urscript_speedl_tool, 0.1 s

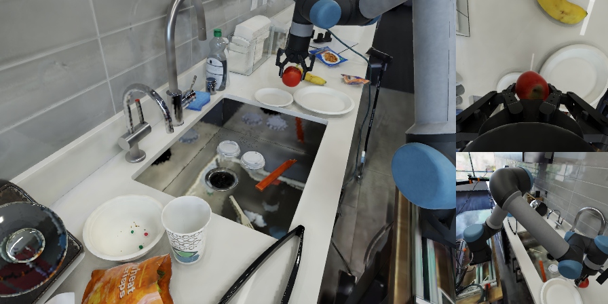R 265 427 1032, -1 100 1, 96 1 -29, 69. Camera 512, 3 61 79, 100 -5 0

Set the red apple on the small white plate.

speedl(in_tool([-0.043, -0.075, -0.001, 0.00, 0.01, -0.40]), a=5)
rq_move(79)
